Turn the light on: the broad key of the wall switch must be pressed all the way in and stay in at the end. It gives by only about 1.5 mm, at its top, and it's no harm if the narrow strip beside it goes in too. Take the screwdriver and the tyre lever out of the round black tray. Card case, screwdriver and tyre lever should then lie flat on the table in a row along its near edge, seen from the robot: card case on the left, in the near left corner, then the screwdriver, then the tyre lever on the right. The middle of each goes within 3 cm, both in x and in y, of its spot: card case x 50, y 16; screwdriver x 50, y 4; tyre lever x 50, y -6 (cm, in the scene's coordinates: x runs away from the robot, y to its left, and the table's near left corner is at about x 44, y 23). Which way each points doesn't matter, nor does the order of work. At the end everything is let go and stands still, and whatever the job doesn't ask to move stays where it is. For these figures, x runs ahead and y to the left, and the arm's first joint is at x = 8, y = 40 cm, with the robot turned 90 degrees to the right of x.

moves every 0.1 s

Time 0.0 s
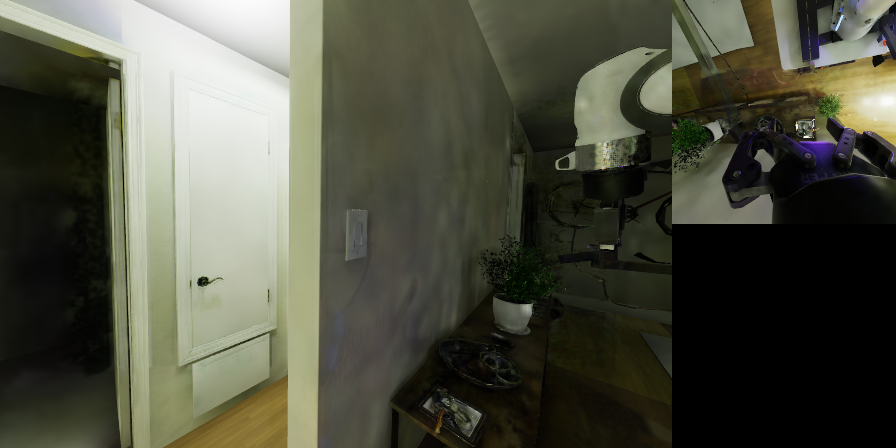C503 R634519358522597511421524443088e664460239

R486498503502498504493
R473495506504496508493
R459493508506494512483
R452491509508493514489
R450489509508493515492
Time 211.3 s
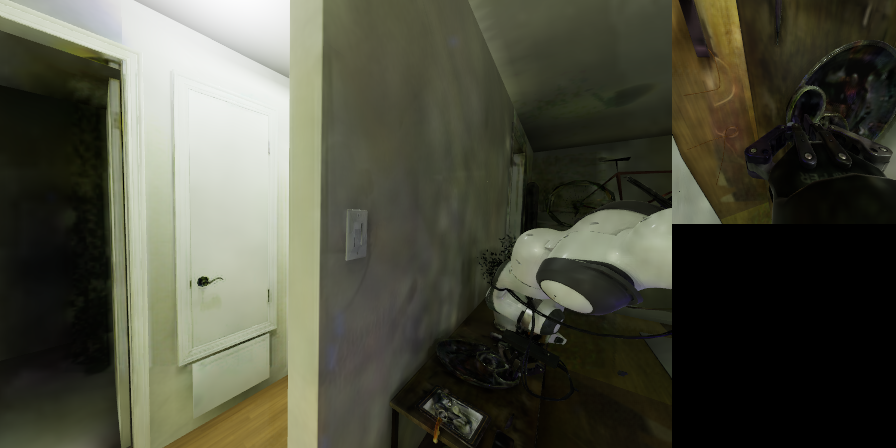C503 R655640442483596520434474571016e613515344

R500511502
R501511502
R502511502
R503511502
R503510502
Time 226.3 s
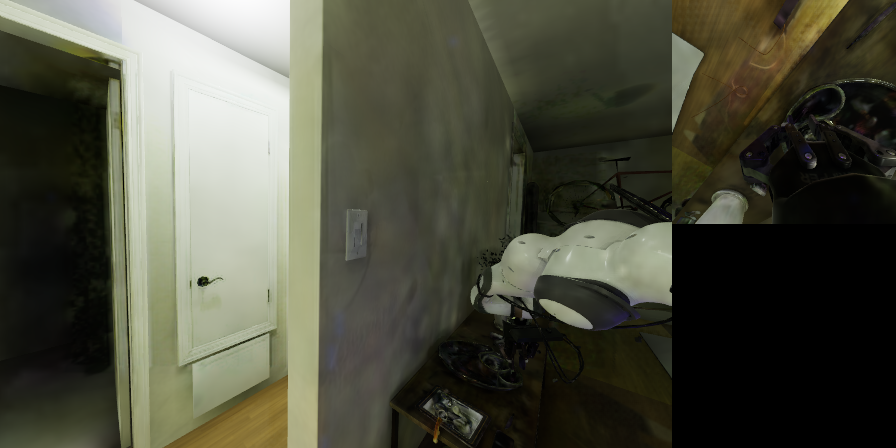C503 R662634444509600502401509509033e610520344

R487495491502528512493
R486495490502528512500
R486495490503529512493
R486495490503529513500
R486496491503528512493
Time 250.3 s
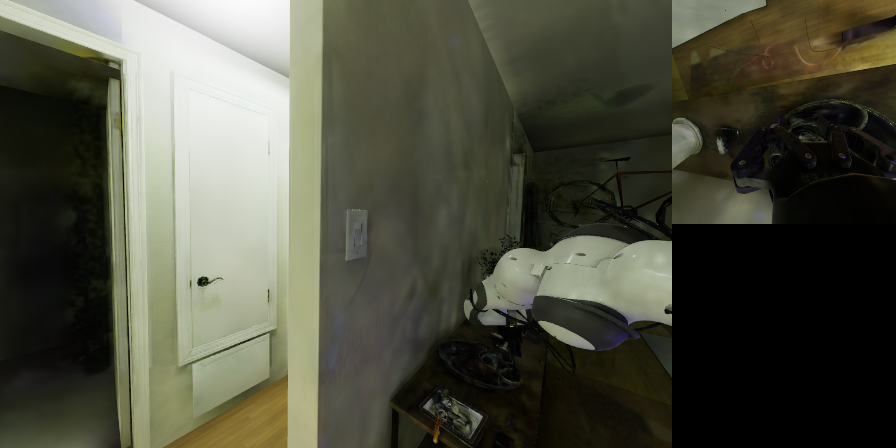C503 R667634451529595510423529443062e607526344

R494496491
R494495493
R495495495
R497496497
R500498499
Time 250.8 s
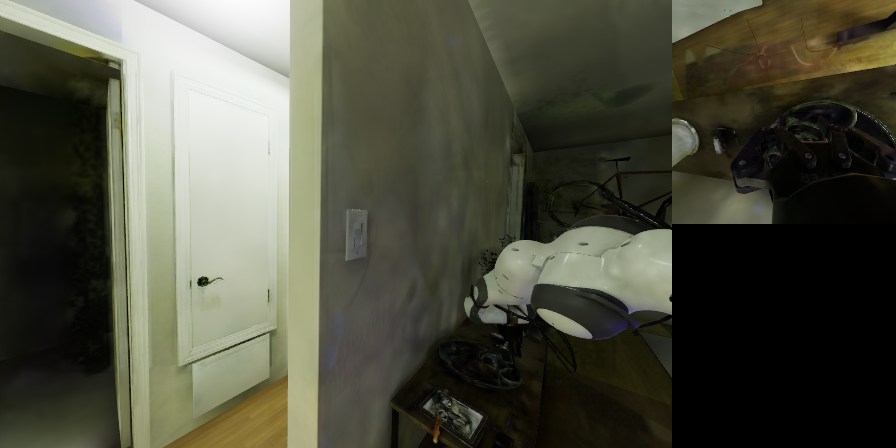C503 R665633449526596509423527443062e607522343

hold
R502502501
R502502501
R501502502
R501502502
R501502502
R501502502
R501502502
R501502502
R502504501496501497500
R503505500491503494500
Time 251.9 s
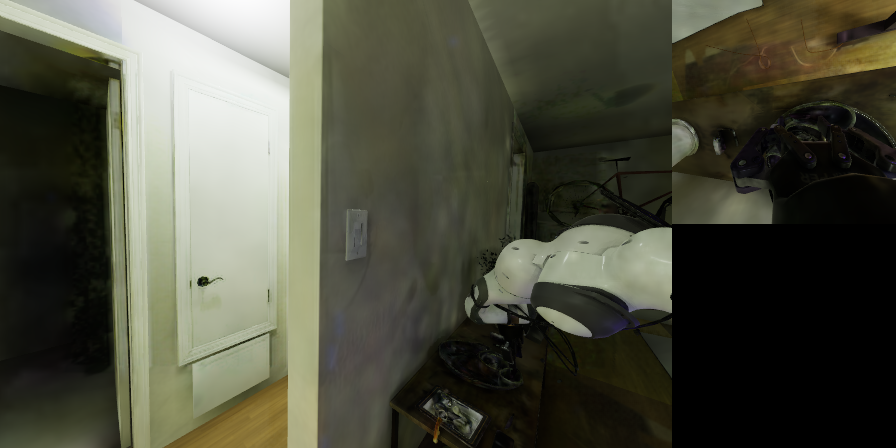C503 R665633448527596508423526442062e607523343

R503508499487505492500
R503509500485506491500
R504510502488505492500
R505512503491504494500
R505513503494504496500
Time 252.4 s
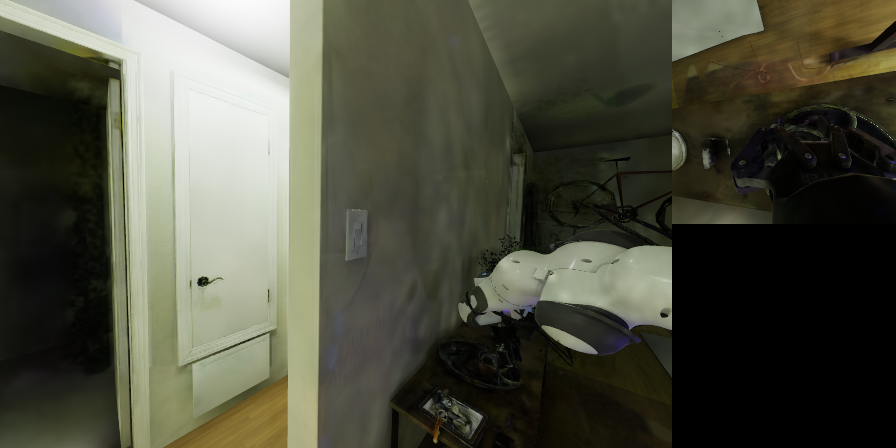C503 R665637448534594495423525441062e610530345

R505512502496503497500
R504510502497503498500
R502508501498503498500
R501508501498503499500
R500508501498503499500e512507504
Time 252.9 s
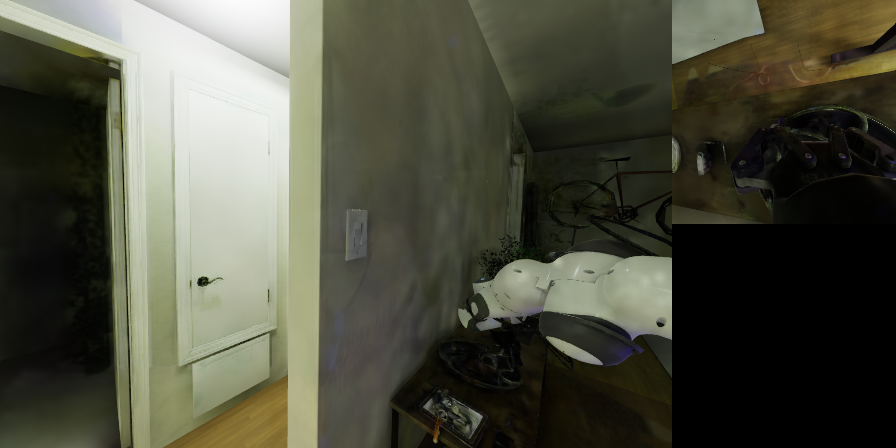C503 R666641448536593493423525441062e612534346

R500505501498503499500e512505504
R499503501498503500500
R499501502499503501500
R498500501
R498500500
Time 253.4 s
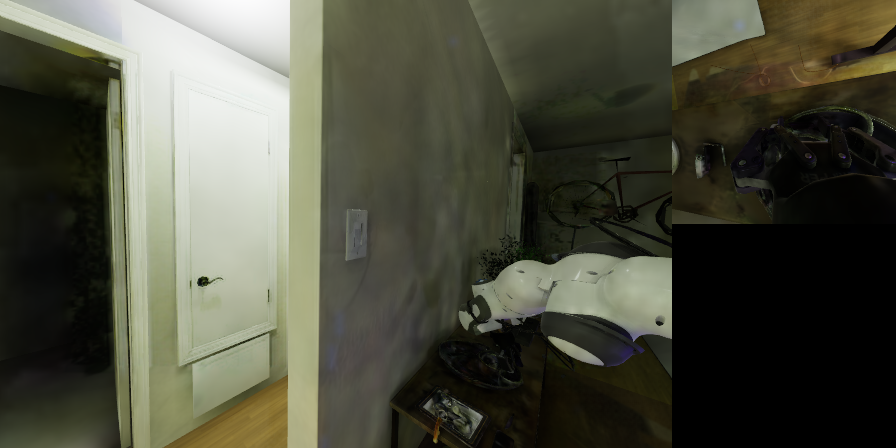C503 R667642448537593493423526441062e614535347

R497500500
R497499499
R498499499
hold
hold
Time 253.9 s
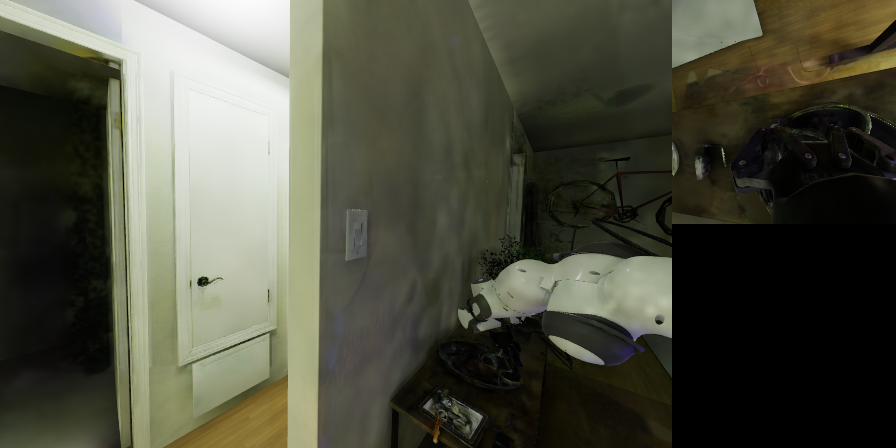C503 R666642449536593491422525443062e615535347

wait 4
R500502500
R500503500
R501505500
R501506500
R501507501
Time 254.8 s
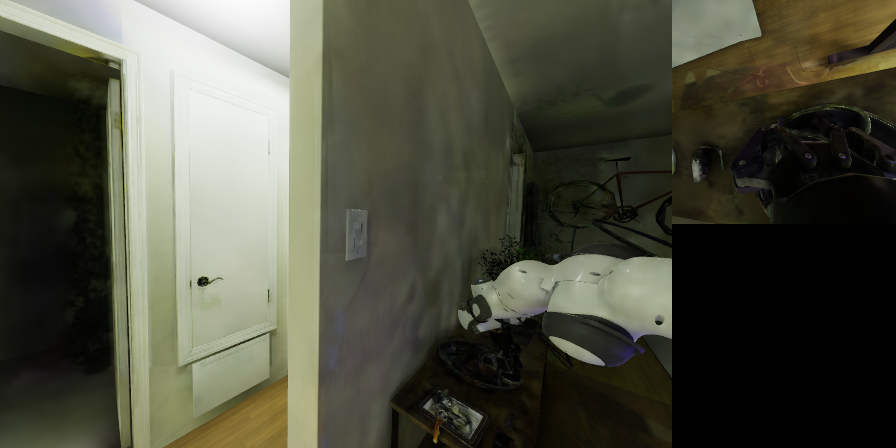C503 R666643448536593490422524443062e616535347

R501507502
R501507502
R501506502
R501505502e506500502
R502504501e505499502
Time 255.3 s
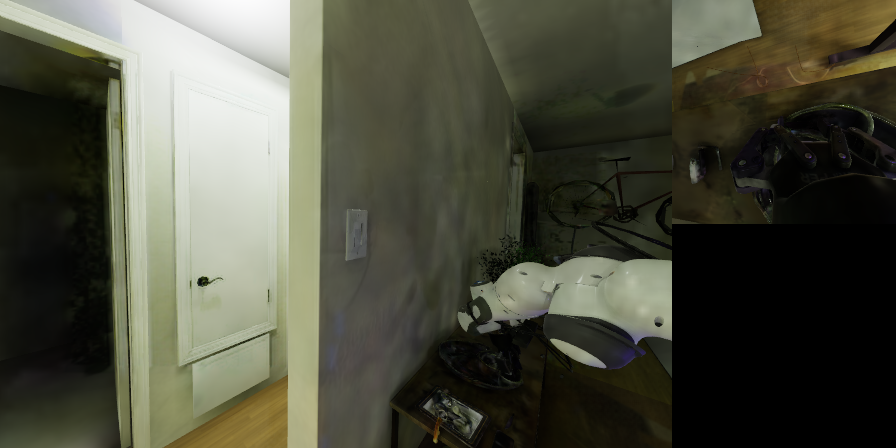C503 R666644448536593490422525443062e616536348

R502504501
R502503500
R502503499
R502503499
R502503499
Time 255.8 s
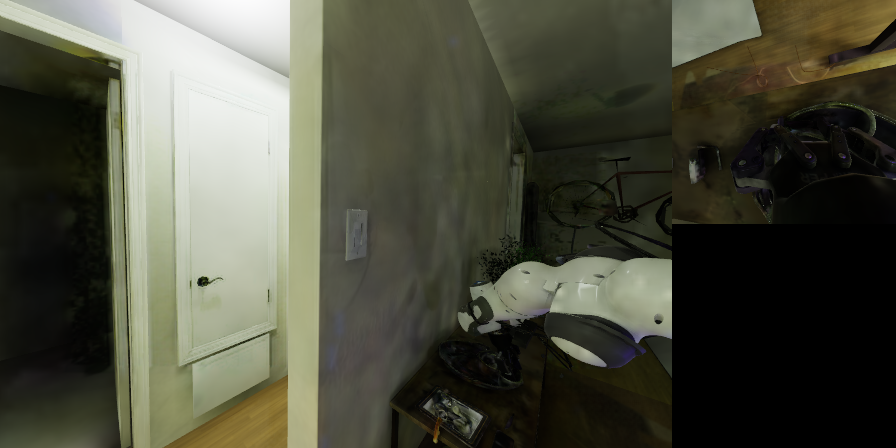C503 R666645449536593490422524443062e618536348

R502502499
R502502498
R502502498
R502502498
R502502498
R502502498
R502503498501500498500
R503503498501500496500
R503503498501500496500
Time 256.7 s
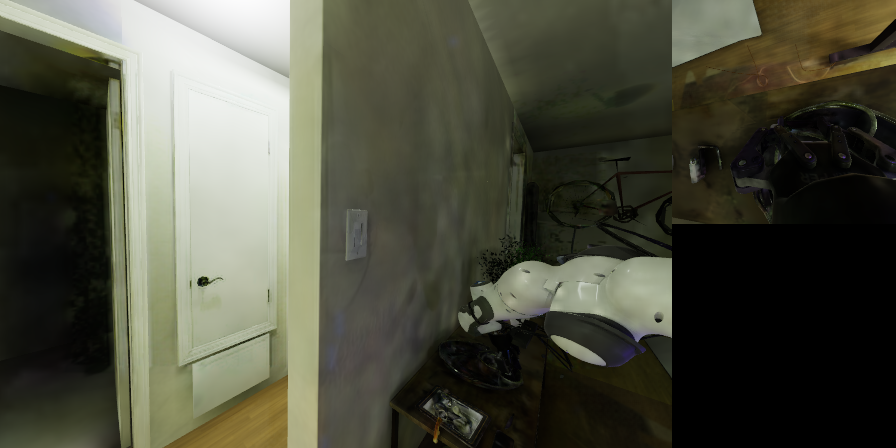C503 R666645449536593491422525443063e618536348

R503503498501500496500
R502504498501500497500
R502504498
R502504498
R502504498
R502504498
R502504498
R502504498
R502504498
R502504498
R502504498501500498492
R502504498501500498492
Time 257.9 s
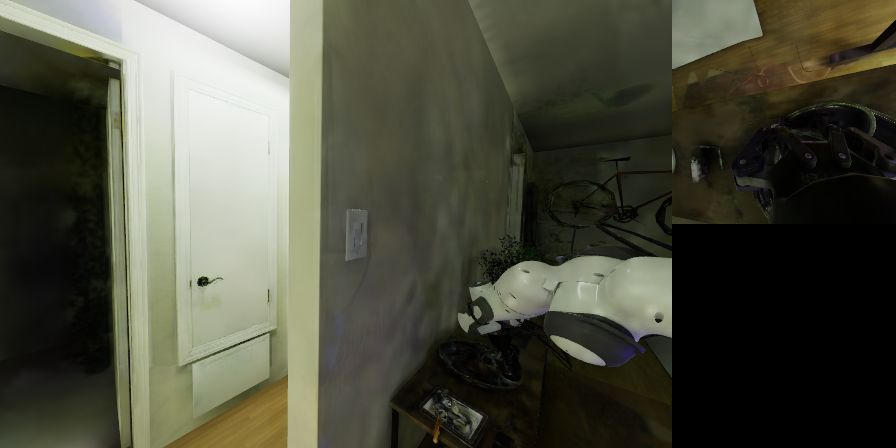C503 R666645449537593491422526443057e617536348

R503504498501500498495
R503505498
R503505498
R503505498
R503505497
R503505497
R503505497
R503505497
R503505497
R503505497
R503505497
R503505497
R503505497
R503505497
R503505497
R503505497
R503505497
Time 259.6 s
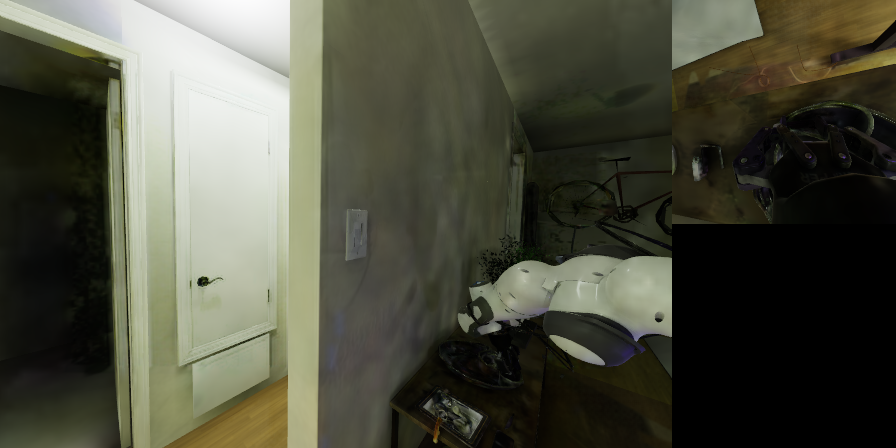C503 R666644449537592492422526443055e617536348

R503505497500500498490
R503505497500500498490
R503505497500500498492
R503505497500500498494
R503505497500500498494
R503505497500500498494
R503505497
R503505497
R503505497
R503505497
R503505497500500498490
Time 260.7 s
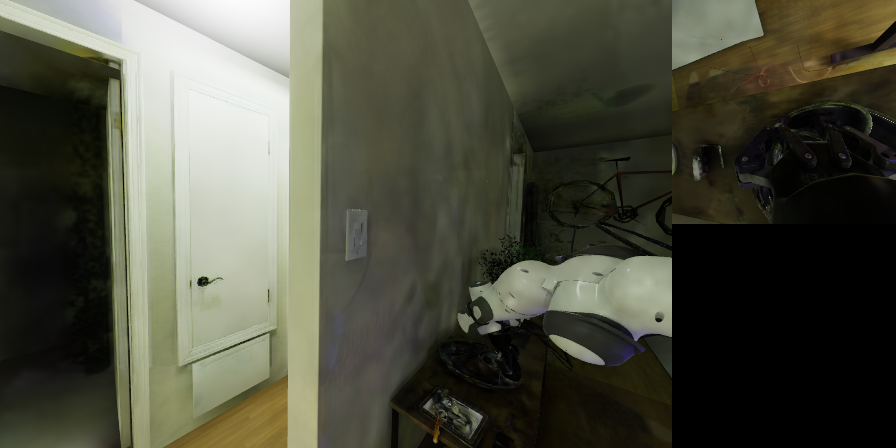C503 R666644449537592492422526443051e617536348

R503505497
R503505497
R503505497
R503505497
R503505497
R503505497
R503505497
R503505497
R503505497
R503505497
R503505497
R503505497
R503505497
R503505497
R503505497
R503505497
R503505497
R503505497
R503505497
R503505497
R503505497
R502503497
R502500498
R501497498
R501494498
R500490497
R500486497
R500481496
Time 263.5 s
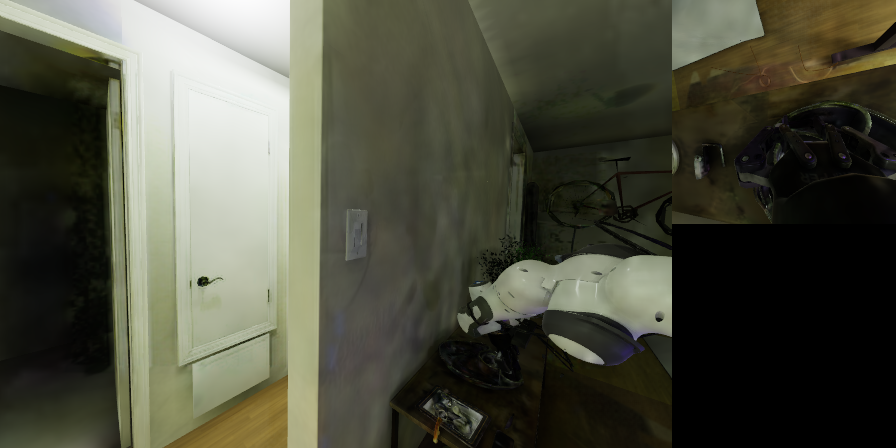C503 R666644449538592492422527443049e616535348

R500478495499500499460
R499482495499500499460
R498484497499499499463
R497485499499499499472
R497485501500499500481e496489498
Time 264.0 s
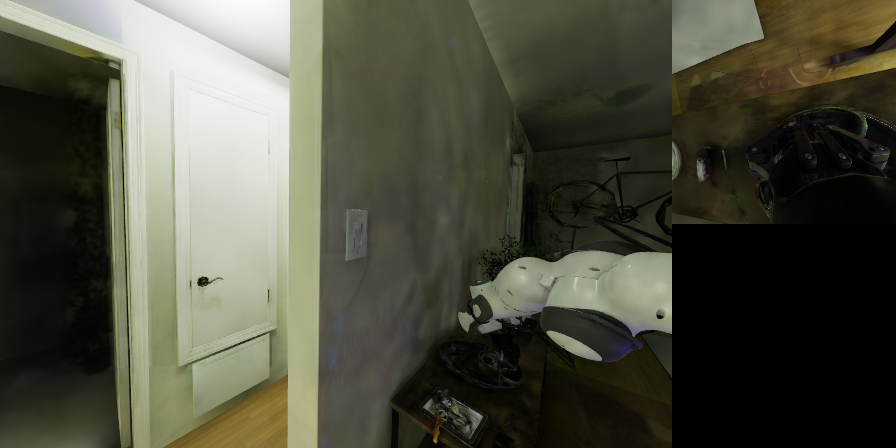C503 R667642448538592491422527444011e615534347

R497484502500499500490e496489499
R497484502
R495487502
R496491500
R498495499
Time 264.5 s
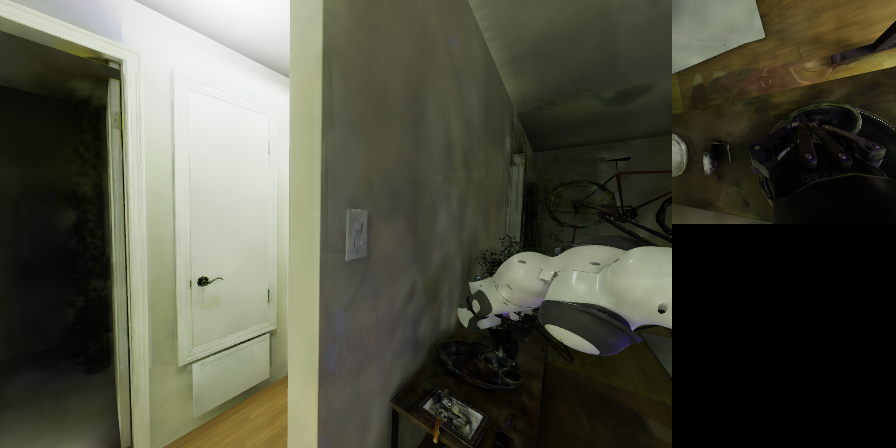C503 R666638449538592492422528444000e614531347

R500499498
R502501498
R502501498
hold
hold
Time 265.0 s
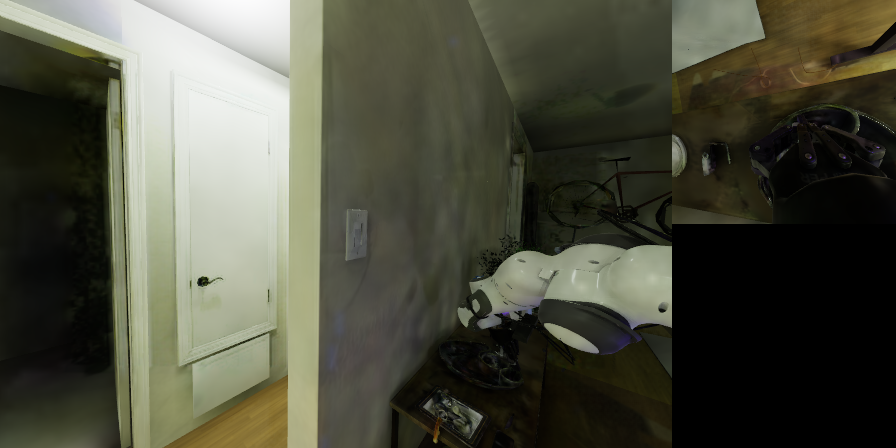C503 R666638448538592492422527443000e614530347

hold
hold
R500500501500500500540
R500500501500500500540
R499501501500500500540
R499501501500500500540
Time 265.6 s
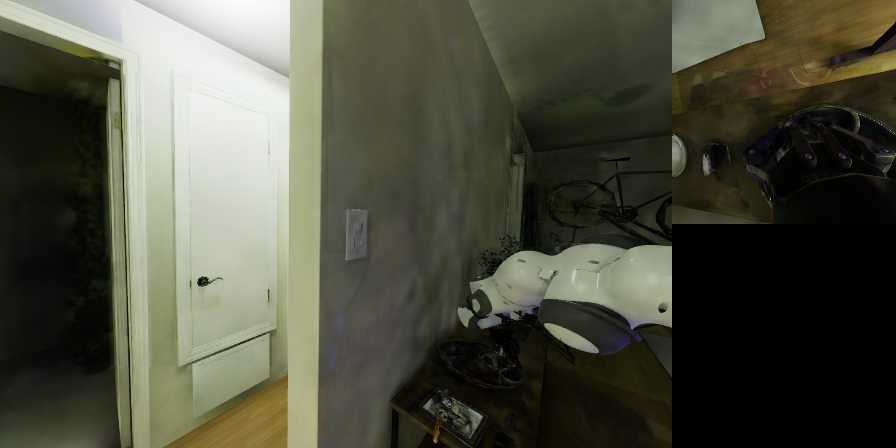C503 R666638448538592492422527443025e614530347

R499501501500500500540
R500501501500500500533
R500501501500500500524
R500501501500500500516
R500501501500500500508
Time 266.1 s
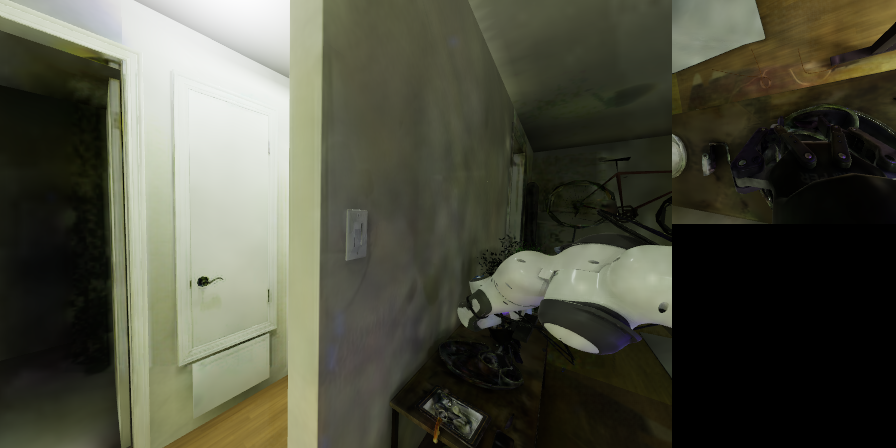C503 R666638448538592492422527443063e614530347

hold
hold
hold
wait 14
R498493499501503505500
R496486497502506509500
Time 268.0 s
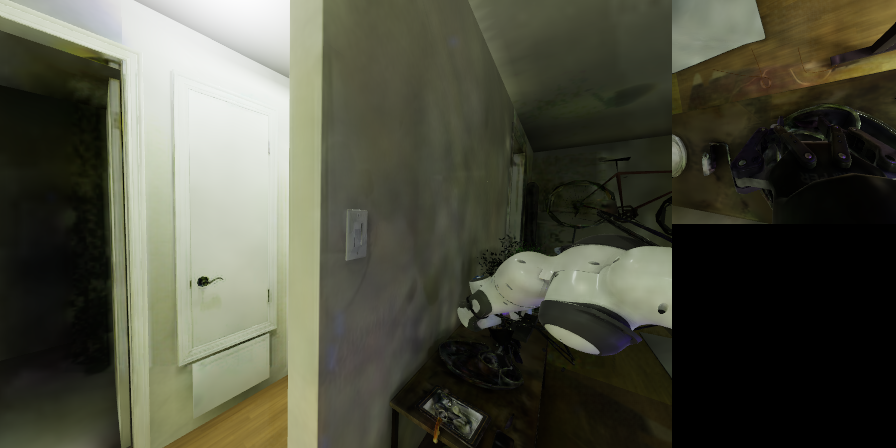C503 R666638448538592492422527444063e614530347

R493480495504510514500
R490474492505513517500
R489478488505518515492
R487484486505522513492
R485492485505526511488
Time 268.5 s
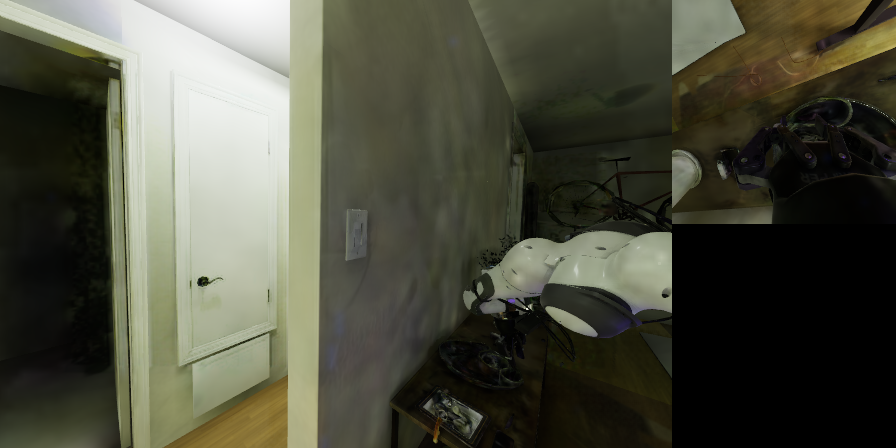C503 R666632449525597493411520458054e616525347

R484497485506528510494
R484500485506529509490
R485499485506529509494
R485498485505529508487
R485497485506530508493
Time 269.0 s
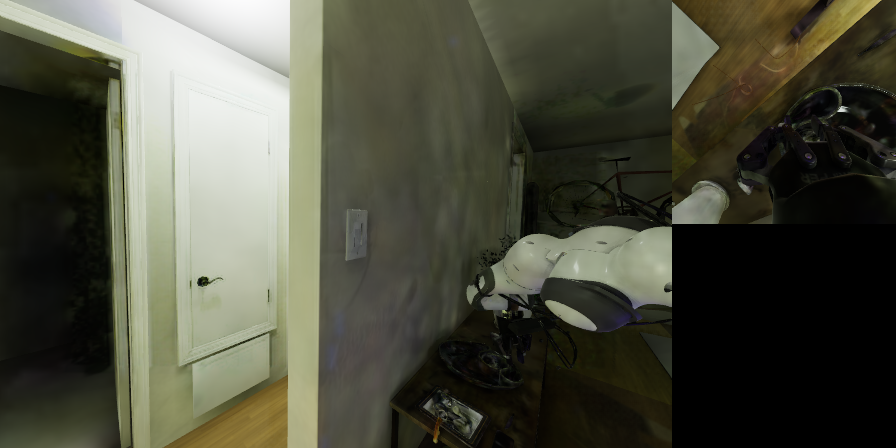C503 R664633447515599494401514491042e617522347

R485497485506530508487
R484497484506530508494
R485497485506529507489
R486497485506529507494
R487497486507530506487
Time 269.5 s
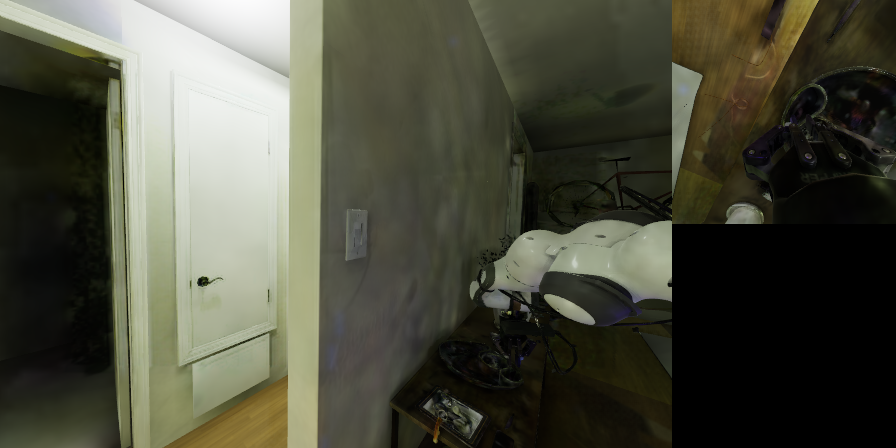C503 R660633445504600497405505530022e615519346

R488497486507530506494
R489497486508530506489
R489497486507530505494
R490497485507530505489
R490497485507529505494
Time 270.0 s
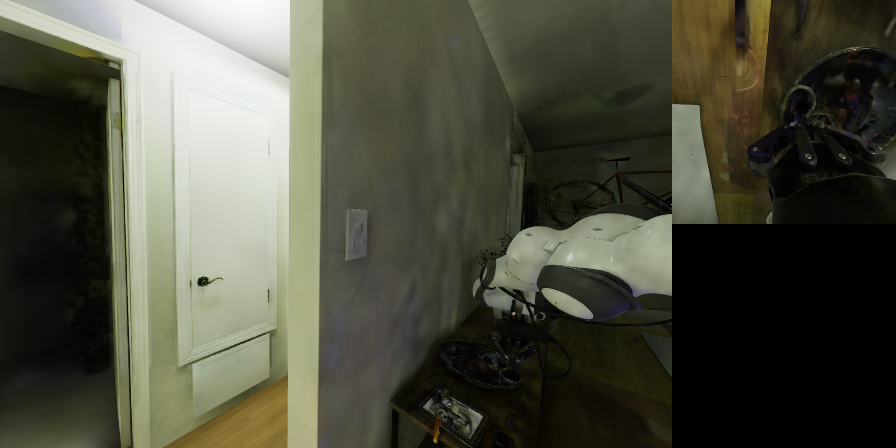C503 R657633445498600504421496561006e613517345

R491498485506526505493
R492500485505522504500
R492506484504515503500
R491512484503509502500
R491517484502506502500
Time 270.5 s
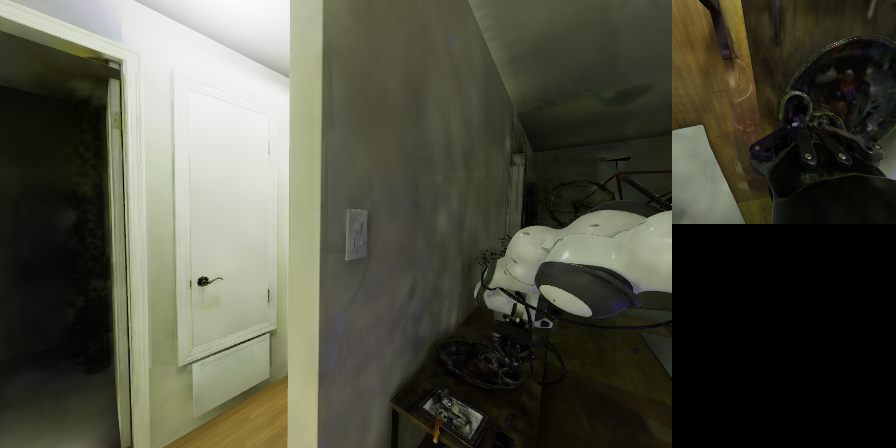C503 R655635443495600508434491575000e611516344

R492519485501504501500
R494519486501503500500e493502497
R495518488501503500500
R495515487
R494511486
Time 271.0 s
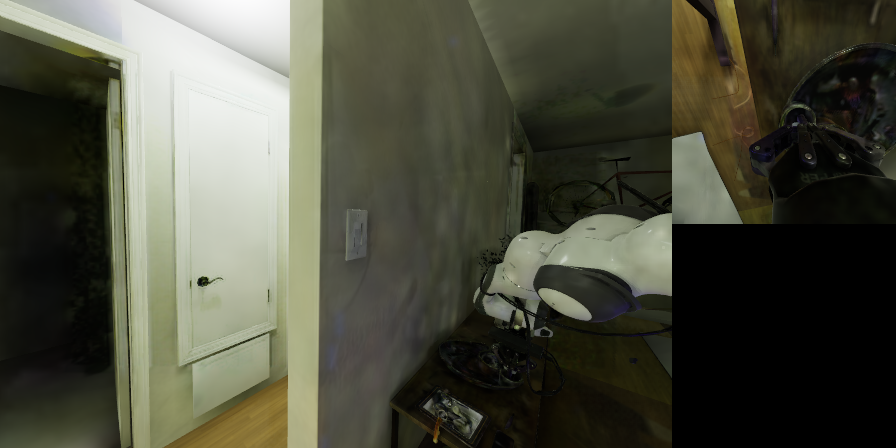C503 R652641440492599507436489576000e610517344

R493507487502501498500
R493504487502501498500
R494503486502501498500
R494502486
R492501485
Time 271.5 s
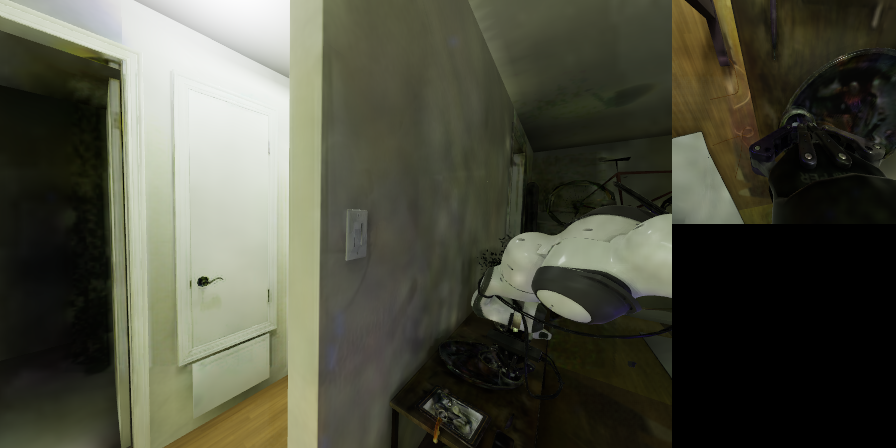C503 R650642439493599508436490576000e608517343

R490501484
R488500483
R487500483
R489499484
R491498485
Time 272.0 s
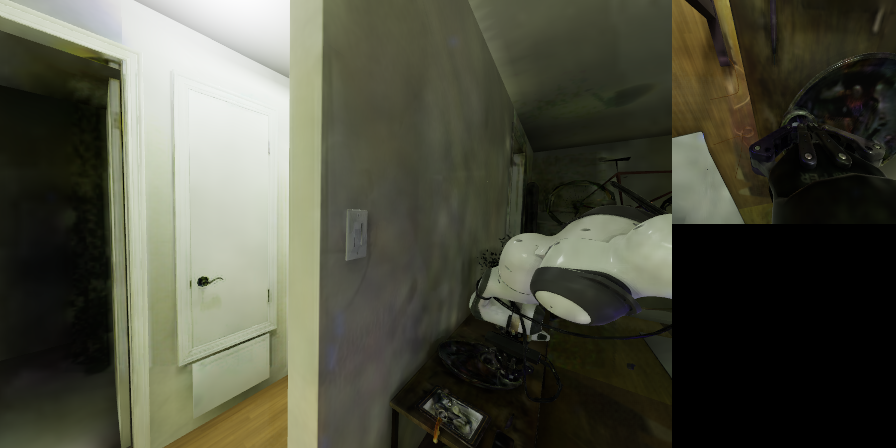C503 R648643438494599508436490576000e607517342

R493498486
R494497487
R494497487
R494497487
R495498487
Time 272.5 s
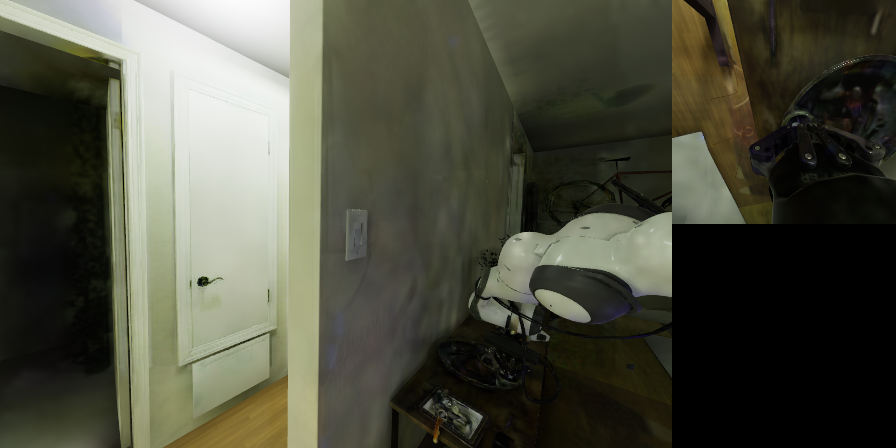C503 R647642438495599509436489576000e606516341

R497499488
R501501490
R504502493
R505502496
R506503497
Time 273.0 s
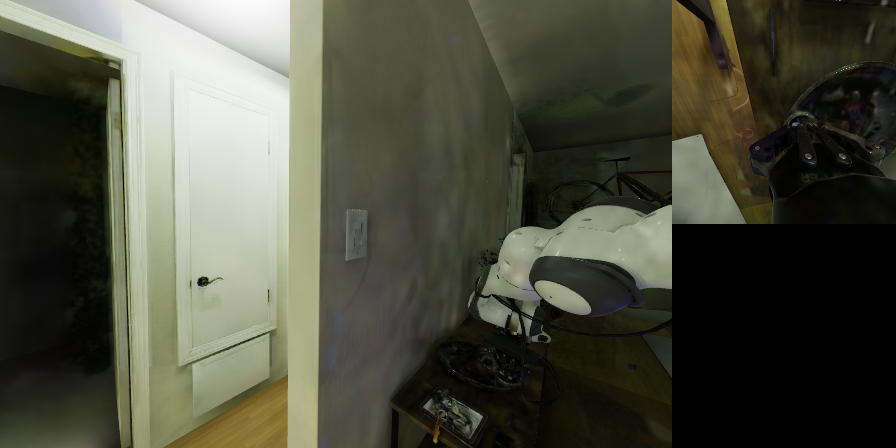C503 R645641435494599510437488577000e605513340

R506503498
R505503499
R505503500
R504502500
R502502500
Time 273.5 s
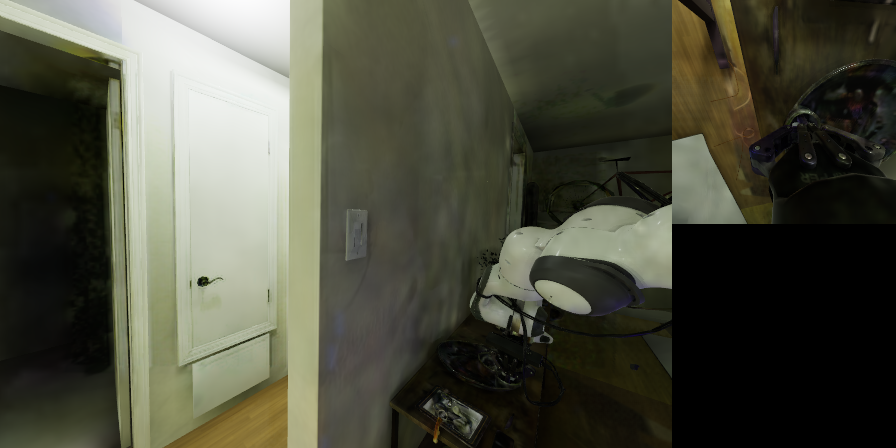C503 R646642435494599510437489577000e605513340

R501502501
hold
hold
hold
hold
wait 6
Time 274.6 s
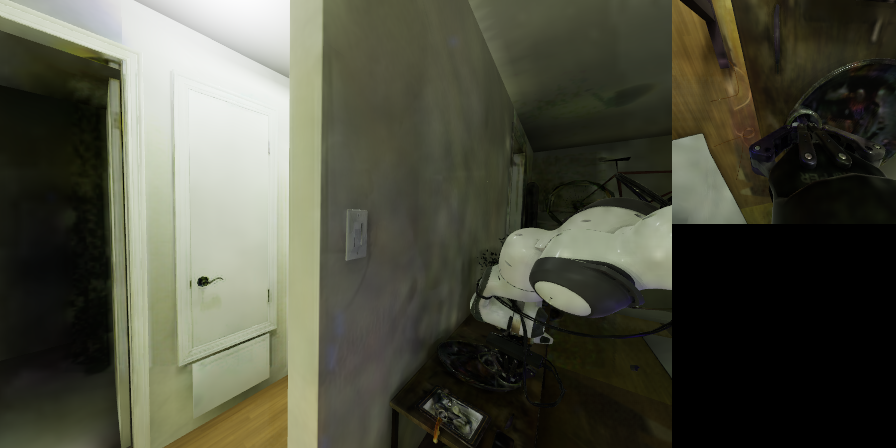C503 R646642435494599509437489577000e605514341

hold
R500498501
R500498501
R500498501
R502497503499503499500
R504495505498505499500
R506495506498506498514
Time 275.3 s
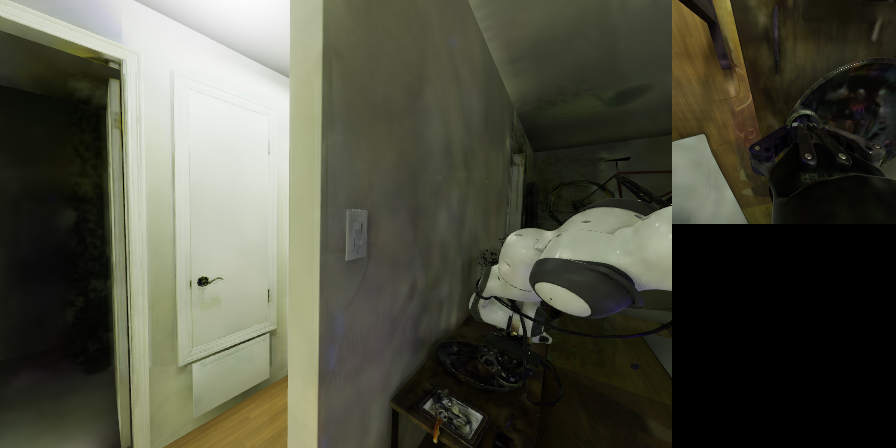C503 R646642435495600508438490578002e605514341

R507495507499506498508
R508496508499506498515
R508498507498506498508
R507498506499505498508
R507499503499503498500
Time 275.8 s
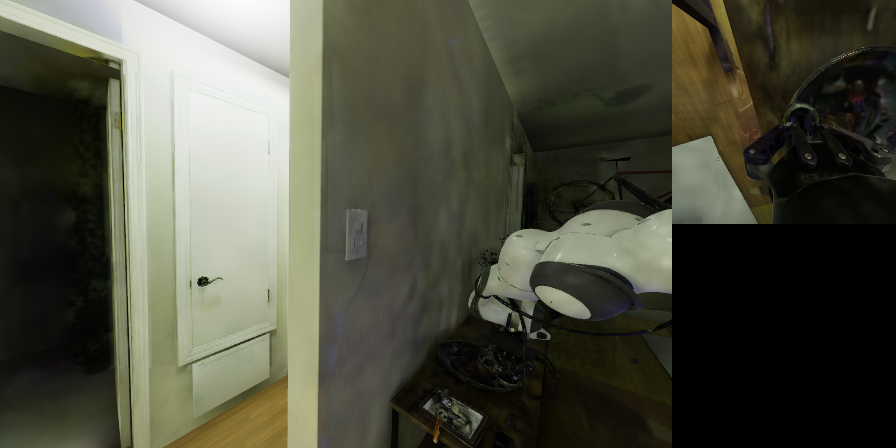C503 R648641437496600507442492581020e606515341

R505500503
R503499502
R503499502
R503499502
R502499502
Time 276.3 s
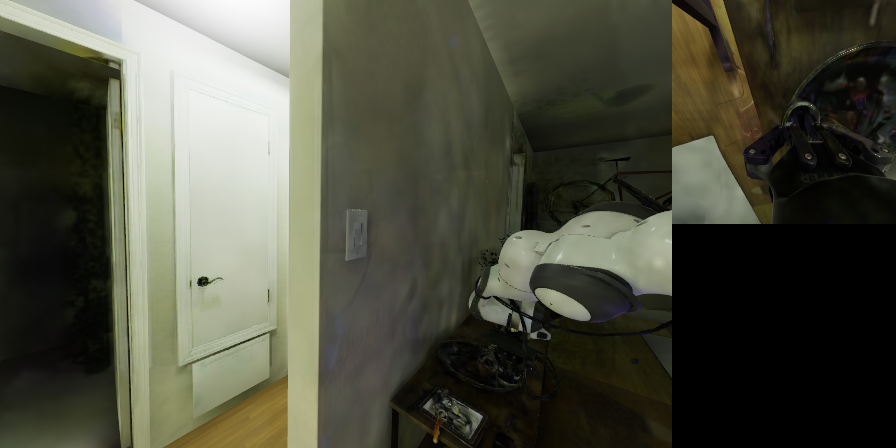C503 R649641437497600506443493582020e606516341

R501499502
hold
hold
hold
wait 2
R499501499503504502490
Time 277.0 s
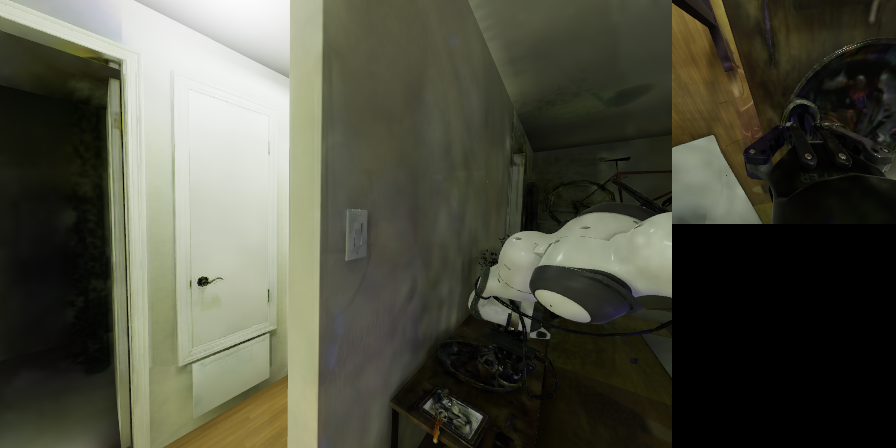C503 R649641438497600507443493582018e606516342

R498503500505508505490
R497505500507510506484
R498507500509512507491
R498509501508510506493
R499509500507508504500
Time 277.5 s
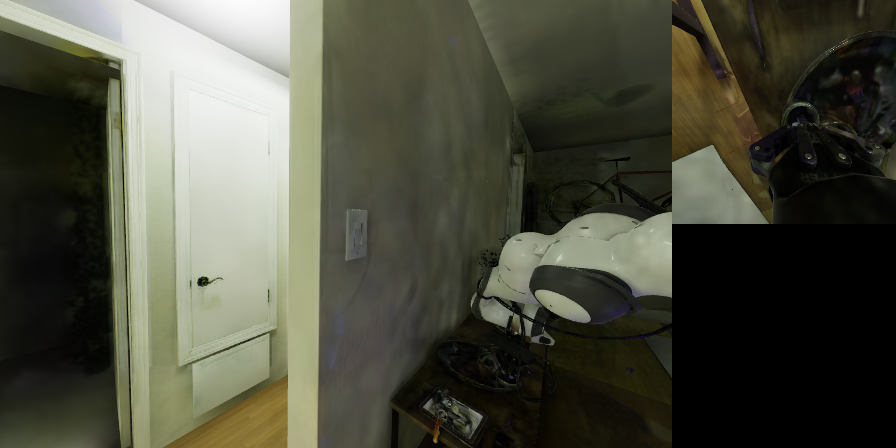C503 R648642438493599511451487586000e606517342

R499509501506505503500
R499509502506505503500
R500510502506504502500
R501511502506504502500
R503508503506503502500
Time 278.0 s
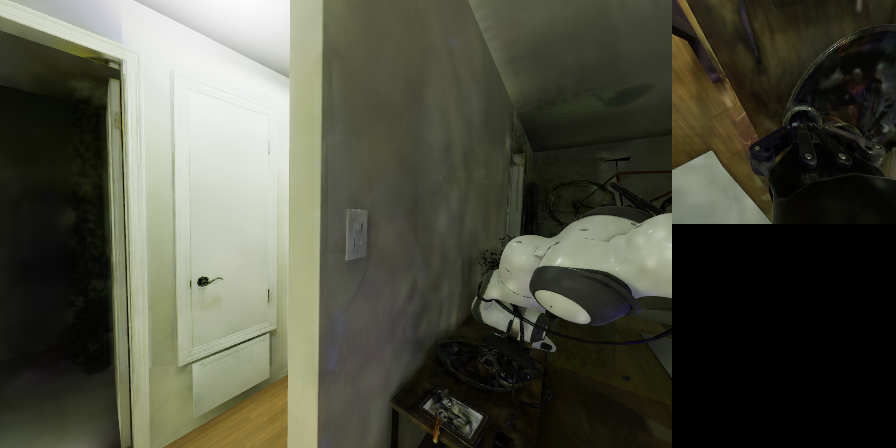C503 R648646438492599514456484588000e606517342

R504506505505502501500
R505503506505501501500
R506503507504501501500
R507503508504500501500
R507503509504500501500
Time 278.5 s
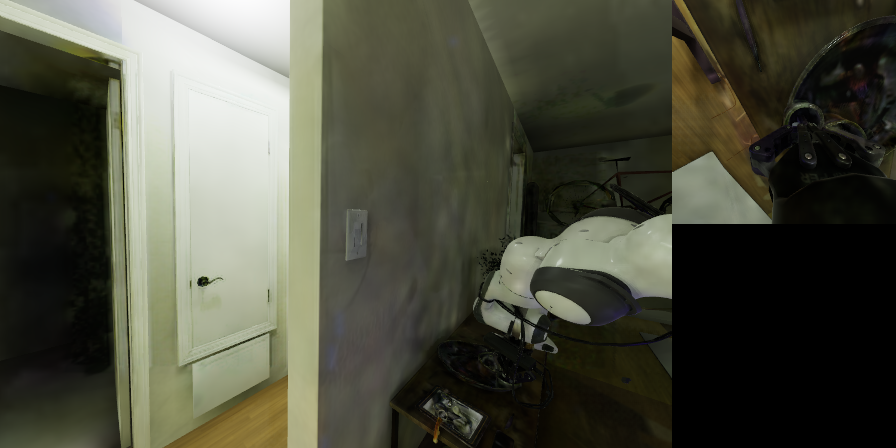C503 R649646439492598515458483589000e607518343

R506503509504500501500
R506503509504500501500
R504502507504500501500
R503502506504500501500
R501502505504499501500
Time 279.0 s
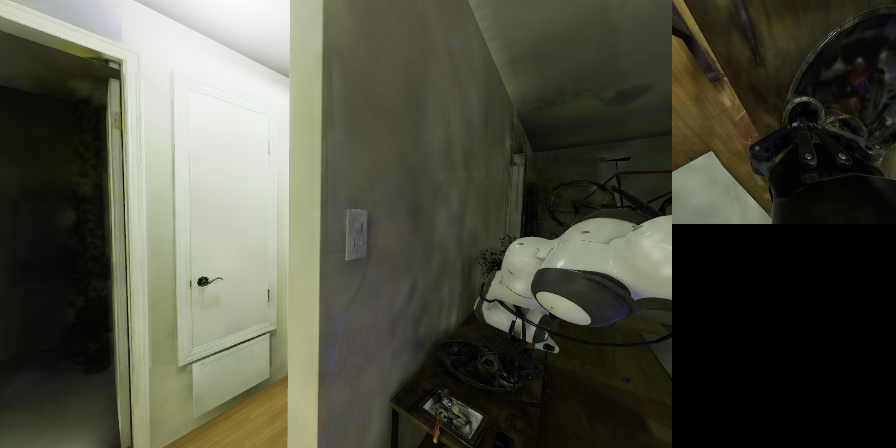C503 R651646440492598516458482589000e608519343

R501502505504499501500
R501502505504499501500
R501502505504499501500
R501502504503500501500
R500501503
hold
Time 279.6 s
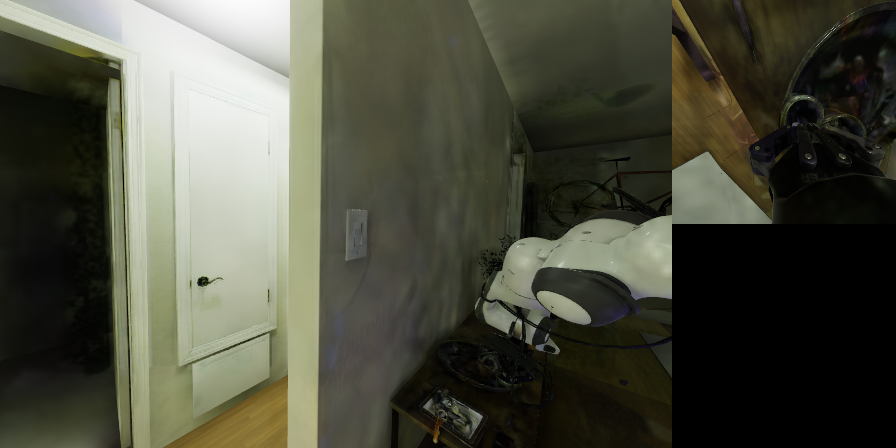C503 R651647441491598518458480588000e609519344

hold
hold
hold
hold
hold
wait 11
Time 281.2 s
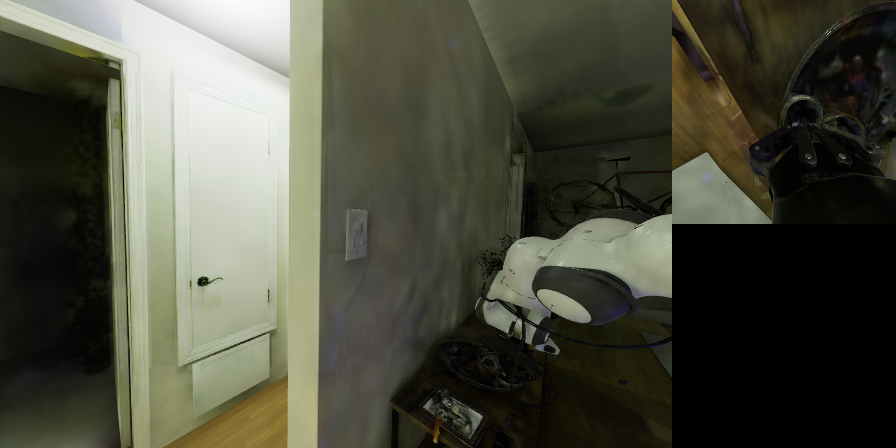C503 R651647441491598519458479588000e610518344

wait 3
R501500500
R502500501
R503499501
R505499502
R506499503
R506498503500499500500
R506498504
R505498504
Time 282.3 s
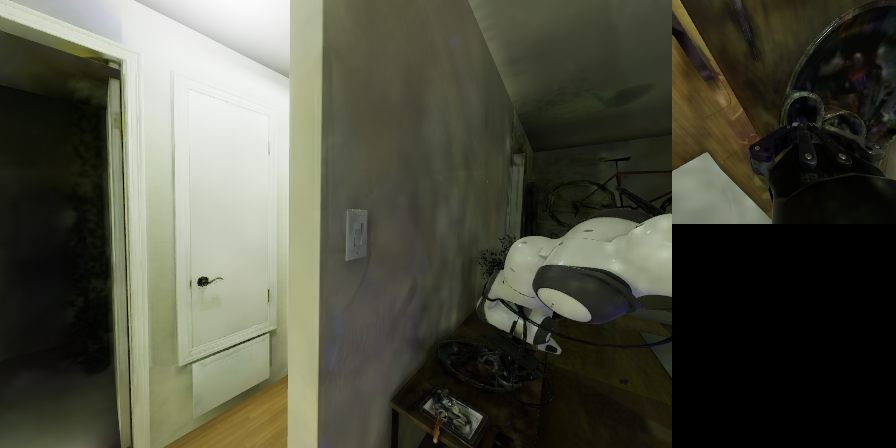C503 R652646441491598519458479588000e610518344

R504499504
R503499503
R502500503
R502500503
R502500503
R502500503
R502500503
R502501502
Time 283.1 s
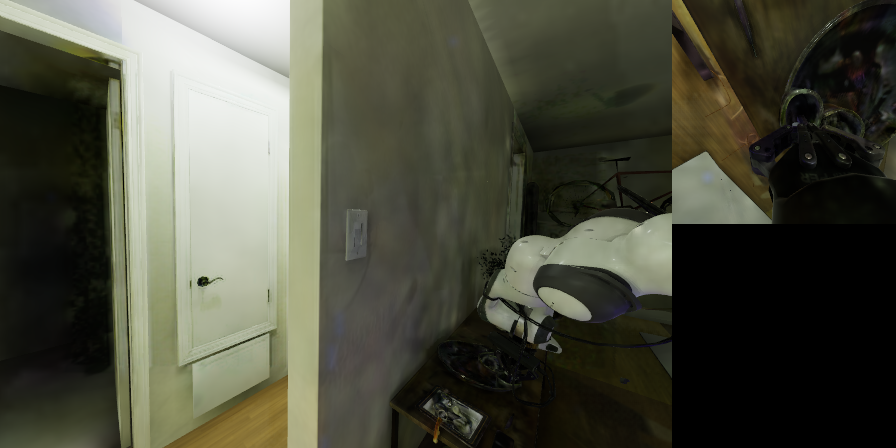C503 R653646442491598519458479588000e611518344

R501501502
hold
hold
R501502500
R501502499
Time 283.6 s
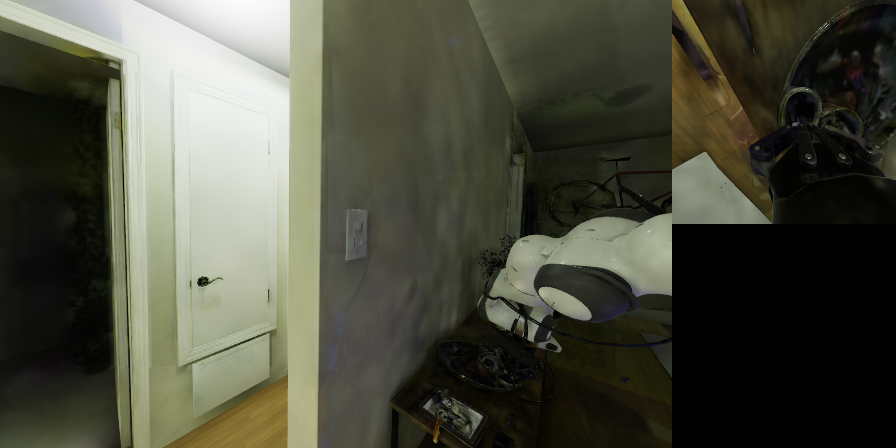C503 R653645442490598519457479588000e611518344

R501502499
R501502499
R502503499
R503504499
R503504499
R504504500
R505503500
R506503501
